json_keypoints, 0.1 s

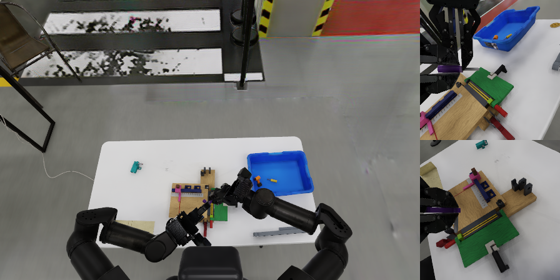R 398 -12 165, 9 48 -87, -55 -71 -44, 9. L 363 14 189, 59 -40 -70, -33 67 -66, 13. Camera 55 -30 1339, 49 2 -87, 1 -100 -2
{"right": {"points": [387.2, -69.2, 269.8, 406.0, -1.7, 171.3, 389.9, -22.5, 158.3]}, "left": {"points": [291.4, 62.3, 273.1, 357.2, 25.6, 178.2, 368.2, 3.2, 200.4]}}

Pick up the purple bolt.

{"right": {"points": [386.7, -70.2, 268.7, 409.5, 2.7, 173.6, 385.3, -28.9, 153.9]}, "left": {"points": [291.6, 62.9, 272.9, 359.6, 21.8, 182.4, 366.2, 8.4, 195.6]}}
